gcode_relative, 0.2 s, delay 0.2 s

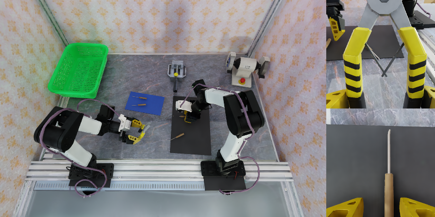R 275 -157 23, 1 42 -91, 100 -6 -2, 30. L 161 82 81, -17 -96 -20, -99 17 1, 61. Camera -187 -30 928, 49 0 -87, -2 -100 -1

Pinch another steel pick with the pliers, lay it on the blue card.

T1 G91 G1 X0.3 Y0.2 Z-1.0 A0.0 B0.0 C0.0 S30.8
T2 G91 G1 X0.0 Y0.0 Z0.0 A0.0 B0.0 C0.0 S59.4
